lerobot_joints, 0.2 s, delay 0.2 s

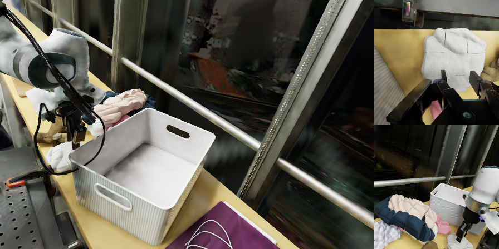R joints 20 20 6 -139 -4 160 22, 434 225 68, -1 2 -100, -11 99 2, 46. Camera 302 -410 540, 61 63 -48, 78 -59 22
{"j1.pos": 20.2, "j2.pos": 20.4, "j3.pos": 5.9, "j4.pos": -138.9, "j5.pos": -3.7, "j6.pos": 159.6, "j7.pos": 22.4, "grip.pos": 51}

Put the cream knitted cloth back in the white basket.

{"j1.pos": 22.5, "j2.pos": 28.8, "j3.pos": 3.5, "j4.pos": -135.0, "j5.pos": -6.1, "j6.pos": 163.7, "j7.pos": 23.6, "grip.pos": 51}
